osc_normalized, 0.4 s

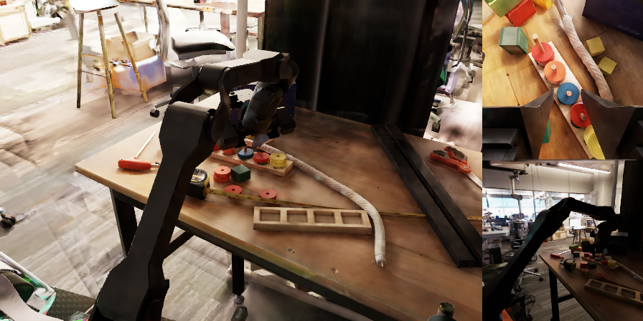R 511 70 37, 25 40 -88, 84 -54 -1, 43. Camera -299 -334 519, 77 40 -50, 46 -89 0

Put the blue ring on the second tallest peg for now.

[0.000, 0.000, -0.045, 0.000, 0.000, 0.000, 0.01]
